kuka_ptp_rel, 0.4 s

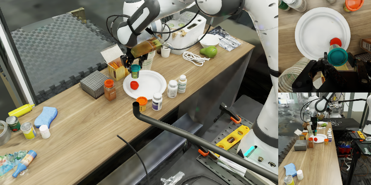R joints 18 37 -15 -108 13 143 5, 633 43 121, -1 0 -100, 18 98 0, 50. Camera -88 680 912, 52 -48 -70, -68 -73 0

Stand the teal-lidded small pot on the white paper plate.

PTP_REL {A1 -0.78, A2 1.71, A3 -0.63, A4 2.21, A5 0.93, A6 -1.07, A7 2.48}
GRIP(9.8)
